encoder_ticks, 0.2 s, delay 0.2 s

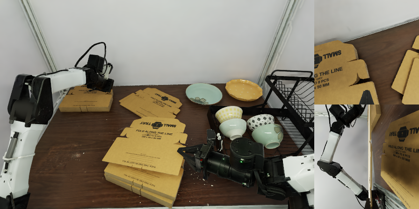R joints 70 67 17 39 12 90, 156 -80 174, 53 83 -19, -6 -19 -98, 2. L joints -16 137 115 -24 -6 5, 615 249 96, 69 -8 -72, -25 -96 -14, 0. Camera -191 -15 654, 76 1 -65, 0 -100 -2
2841,2807,2236,2487,2184,3074,2,1871,3610,3361,1775,1976,2104,0

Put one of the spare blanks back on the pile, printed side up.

2892,2812,2194,2510,2233,3093,0,1871,3617,3365,1766,1979,2104,0
